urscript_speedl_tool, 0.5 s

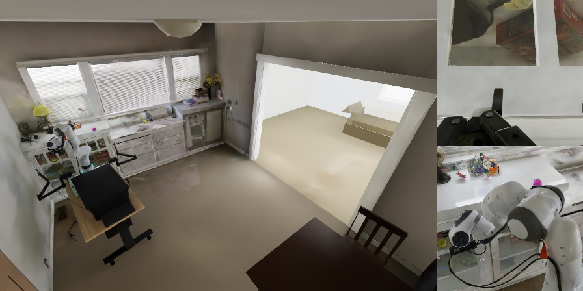R -2400 1565 2517, -48 60 64, -80 0 -60, 67. Camera 1842, 0 51 86, 100 0 0

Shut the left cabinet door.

speedl(in_tool([0.000, 0.000, 0.000, 0.00, 0.00, 0.00]), a=5)
rq_move(0)
